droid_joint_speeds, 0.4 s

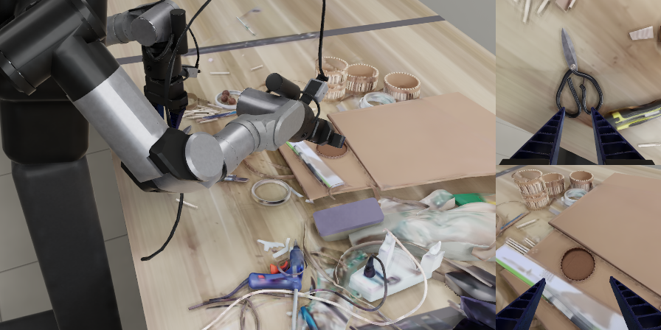R joints -39 -23 35 -80 -32 37 -87, 542 -15 100, 66 50 -57, 60 -80 0, 89. L joints -8 33 -24 -128 30 108 12, 221 192 60, 4 0 -100, 58 -81 2, 39. Camera 6 -1067 891, 25 76 -60, 95 -32 0

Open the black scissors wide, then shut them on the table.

[0.00, 0.00, 0.00, 0.00, 0.00, 0.00, 0.00, 0.13, -0.05, 0.10, -0.12, 0.02, 0.12, -0.09, -0.39, 0.62]
